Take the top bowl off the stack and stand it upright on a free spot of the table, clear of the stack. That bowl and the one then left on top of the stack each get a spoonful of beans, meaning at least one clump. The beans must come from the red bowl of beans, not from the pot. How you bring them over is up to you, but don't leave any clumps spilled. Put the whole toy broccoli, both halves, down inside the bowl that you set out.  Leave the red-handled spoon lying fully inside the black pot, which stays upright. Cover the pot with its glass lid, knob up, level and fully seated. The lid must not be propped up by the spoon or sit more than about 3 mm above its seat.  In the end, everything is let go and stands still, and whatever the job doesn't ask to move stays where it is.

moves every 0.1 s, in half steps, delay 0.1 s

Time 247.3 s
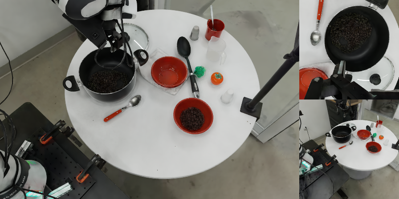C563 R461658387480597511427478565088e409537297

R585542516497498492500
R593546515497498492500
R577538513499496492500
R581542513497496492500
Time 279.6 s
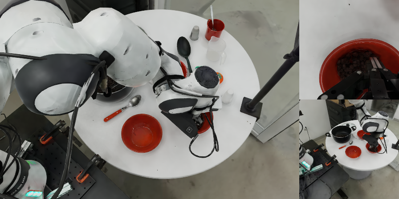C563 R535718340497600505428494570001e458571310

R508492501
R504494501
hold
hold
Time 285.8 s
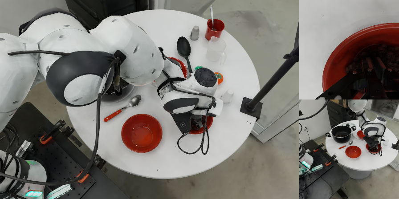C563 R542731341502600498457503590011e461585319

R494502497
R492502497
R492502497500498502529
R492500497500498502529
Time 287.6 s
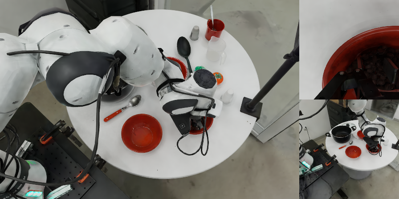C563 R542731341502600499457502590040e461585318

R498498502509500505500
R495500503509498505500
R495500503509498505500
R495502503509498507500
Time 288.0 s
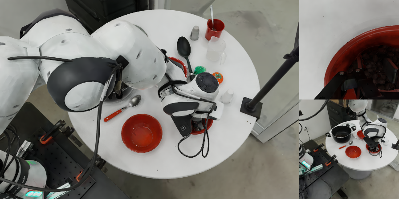C563 R542731341501600503457498590040e462585316

R495502503505500505500
R495502503503500505500
R495504503
R494504503
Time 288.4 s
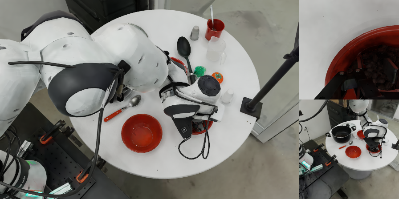C563 R542731341500600505457495590040e463584314

R500500500500500500500
R500500500
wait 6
R502502500
R502506500
R502506500
R502506500
R502506500
R502506500
R502506500
R502506500
R502504500
R502504500
R502504500
R502504500
R502504500
R502504500
R502504500
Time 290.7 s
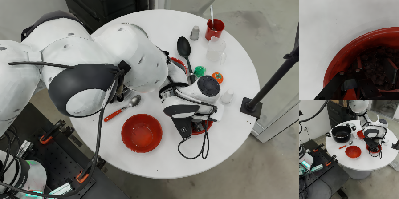C563 R541731341499600505457495590040e463584314

hold
hold
hold
hold
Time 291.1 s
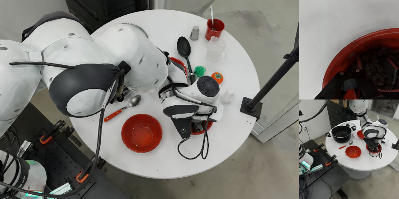C563 R541732341500600505457495590040e463585314

R504500501500500500461
R504500501500500500461
R502502500500500500464
R496504499500500502474
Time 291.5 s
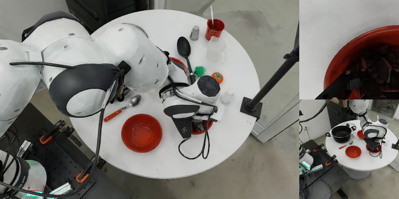C563 R542731341500600505457495590025e463585314

R496504501500500502477
R496504501500500502477
R496504501500500502477
R496504501
R496504501
R496504501
R496504501
R496504501
R496504501
R496504501
R496504501
R496504501
R496478501
R496450501
R486412498500486500490
R476372495498472500490
R446370482498464502490
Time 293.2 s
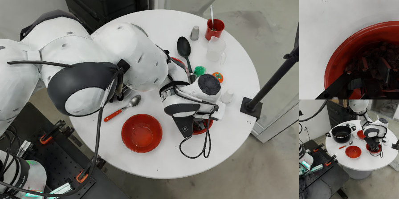C563 R543728342501600506455496589023e462583314

R416382468495460503490
R395404459493460505490
R379432453493464505490
R375450455495466503490
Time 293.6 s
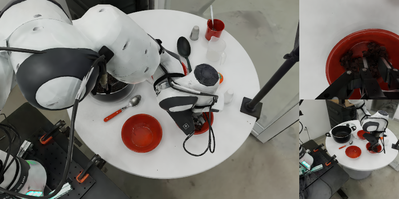C563 R537716340501600505440497580023e456571312

R375462457496468499490
R402466464498474500490
R404470467498476498490
R403472469498474498490
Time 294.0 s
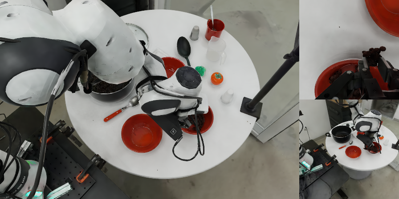C563 R522715335499600503431497572023e451563309

R396476466498472498490
R413474472500476498490
R411476472500478498490
R409478471501476496490
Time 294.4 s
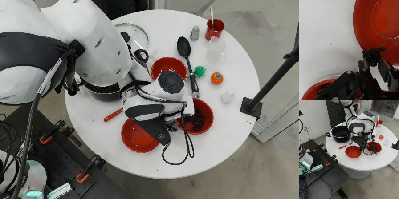C563 R511716332499600502424498565023e448560308

R399482468501474496490
R417480472500478498490
R417488472500474498490
R423494473500470498490
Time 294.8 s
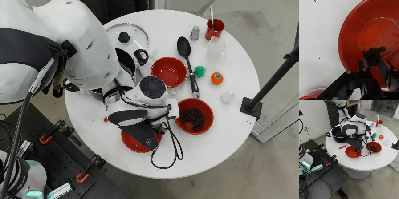C563 R499718328499600501419499558023e446557307

R423500473501468496490
R435498477502474498490
R454504484502476498490
R471510490502476498490
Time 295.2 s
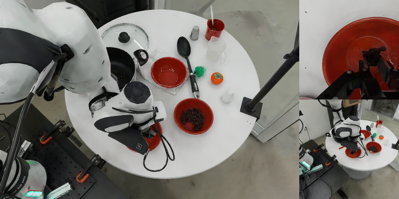C563 R489721325499600500413500549023e446557307

R483514492502478498490
R487514494502480498490
R490514497502486498490
R494512499502490498490
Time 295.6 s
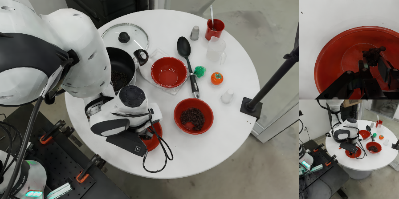C563 R486724324500600499409500542023e448559307

R496510501502492498490
R499510504502492498490
R501510504504492499490
R503508506504494499490
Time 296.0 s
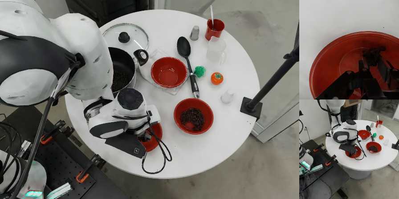C563 R485727323500600499409500541023e449561308

R505504507504494499490
R505498507504494499490
R505494507502494500490
R503492505502494500490
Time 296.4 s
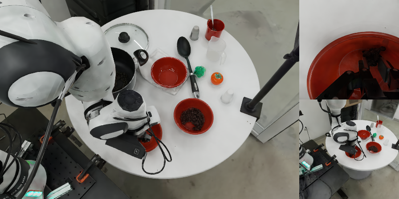C563 R485729323500600499409501541023e451563309

R503492505502494500490
R501490504502494500490
R502490502
R502490502
